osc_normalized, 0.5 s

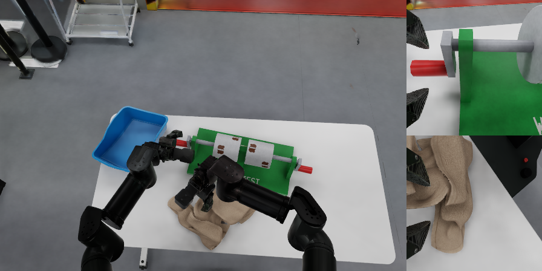R 421 53 90, -19 17 -97, 66 76 1, 55. L 686 125 68, 50 -27 -82, -80 20 -56, 61. Camera 79 2 1354, 45 2 -89, -1 -100 -2

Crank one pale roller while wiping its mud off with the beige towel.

[-0.001, 0.002, -0.032, -0.002, -0.003, 0.002, -0.14, 0.061, -0.021, -0.081, 0.000, 0.000, 0.000, -0.26]
